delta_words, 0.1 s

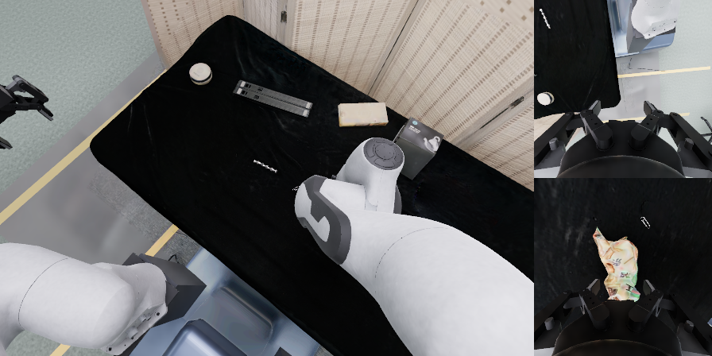R 194 770 216, -2 100 0, -33 0 -94, 85. L -485 507 298, 0 100 -1, -70 0 -71, 85. Camera 821, 0 93 36, 100 0 0

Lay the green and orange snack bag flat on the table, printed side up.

R right 5 down 12 away 1 ccw 1 tipright 1 open 1 L right 0
